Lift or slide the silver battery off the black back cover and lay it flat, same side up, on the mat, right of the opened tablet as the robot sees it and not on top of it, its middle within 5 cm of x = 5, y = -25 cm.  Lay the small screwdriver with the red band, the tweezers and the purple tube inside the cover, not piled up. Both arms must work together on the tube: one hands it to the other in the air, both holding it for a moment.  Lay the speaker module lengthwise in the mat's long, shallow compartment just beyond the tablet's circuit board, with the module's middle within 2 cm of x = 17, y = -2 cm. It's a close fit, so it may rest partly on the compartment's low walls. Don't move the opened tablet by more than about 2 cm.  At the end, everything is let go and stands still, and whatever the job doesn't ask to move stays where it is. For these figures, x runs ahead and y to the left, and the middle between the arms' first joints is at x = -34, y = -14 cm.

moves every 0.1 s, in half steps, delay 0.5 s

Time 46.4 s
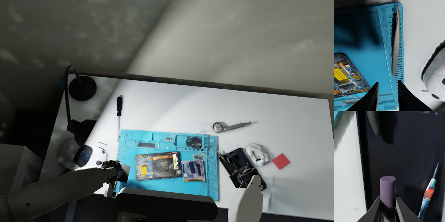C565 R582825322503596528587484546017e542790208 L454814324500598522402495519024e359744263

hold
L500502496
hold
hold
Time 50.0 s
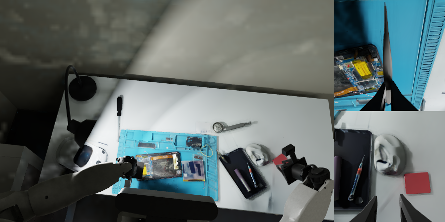C565 R621798328474584547588500548027e574788219 L470816327500598519401498512006e372756270

R496498504 L584494511503490492500e562524534
R490500505e534486476 L581492510503492492500e558518534
Re539484472 L578490514503492494500
R507502491 L580490518505490491500
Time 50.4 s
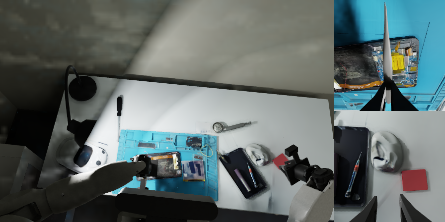C565 R622799327474585547588501548027e580787215 L484816328504598519400503504006e384764273

R506500495 L584492513503490492500
R494502503 L581494510501492494500e563512530
R492502505e522490484 L581492510503492494500e564508532
Re526488483 L580490514505492493500
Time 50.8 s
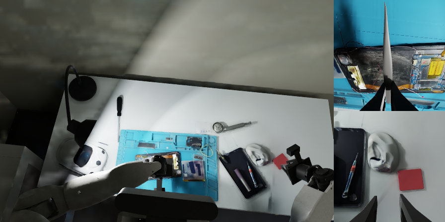C565 R622798328474584548588500548027e583786214 L500817328507598520400507498006e396770277

R504502496 L580490514503490492500
R506498497 L581492510501490492500
L581492510503490492500
L581492510503492492500e563500526
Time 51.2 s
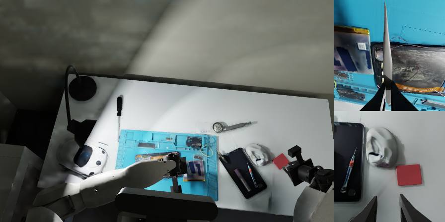C565 R623798327475585547588499547027e586784211 L515817330510597521401512491006e408775280

Re519492490 L581492510503492494500e563496528
Re519490488 L578490514503492494500
L582488512503492492500
L581490510503490492500
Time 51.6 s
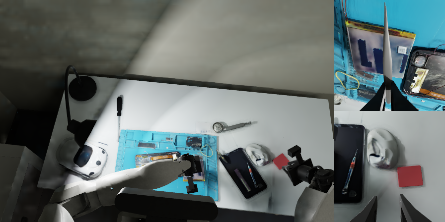C565 R623798327475585547588500547027e588783210 L529817331513596523403517484006e421777283

L581492510503490494500
L581490508503492494500
L583488509503492492500e568488515
L581490510503490492500e568486515
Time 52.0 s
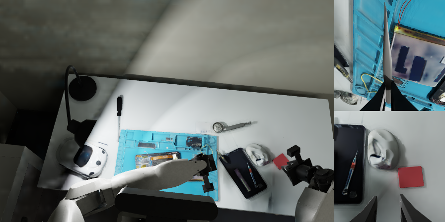C565 R623798327475585547588500548027e590783209 L544817332516596525405521478006e434778285

Re511494493 L580490512503492494500
Re513494493 L579492510503492494500
L577496508503492494500
L569498505501492494500
